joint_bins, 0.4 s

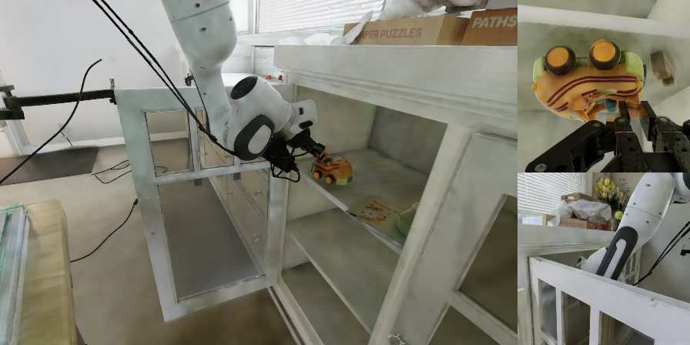R joints 18 57 -8 -103 17 211 2, 772 87 86, 77 -3 -63, 5 100 1, 18. Camera 198 -372 377, 54 71 -45, 80 -59 2

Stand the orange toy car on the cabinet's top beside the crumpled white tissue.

127 128 129 128 128 128 127 0
